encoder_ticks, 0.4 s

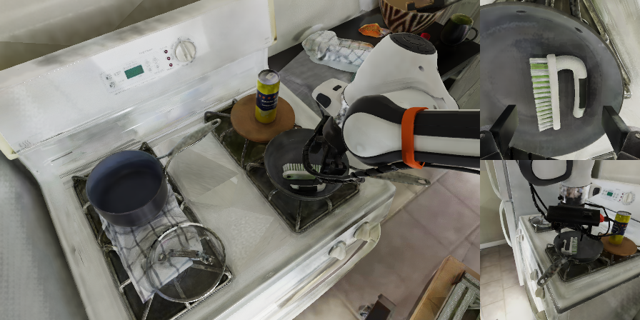R joints 5 -9 -18 -137 12 136 -65, 504 -73 108, 17 17 -97, -69 72 0, 82. Camera 333 342 732, 40 -40 -82, -71 -71 0
2108,1944,1848,491,2181,3592,1312,82

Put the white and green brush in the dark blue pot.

2116,1980,1847,486,2206,3630,1293,82
